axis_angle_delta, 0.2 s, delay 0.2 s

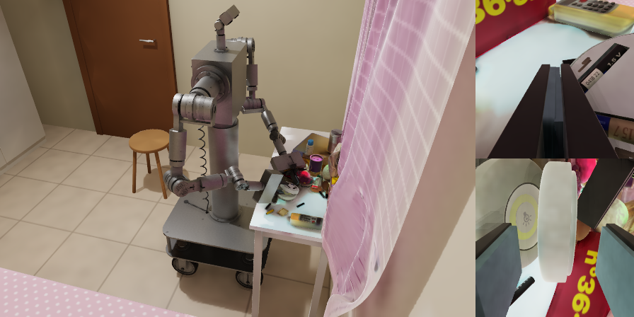R 352 -185 77, 57 68 -46, 31 35 89, 41. L 411 -108 65, 53 -75 -40, -82 -58 0, 0. Base. Camera 462 -1510 1138, -20 80 -56, 97 24 0

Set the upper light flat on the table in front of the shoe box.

right position: 0.2 0.3 -0.2; rotation: -0.57 0.82 0.07 0.1; gripper: 4.2
left position: 0.0 0.0 0.0
base: 0.0 0.0 0.0
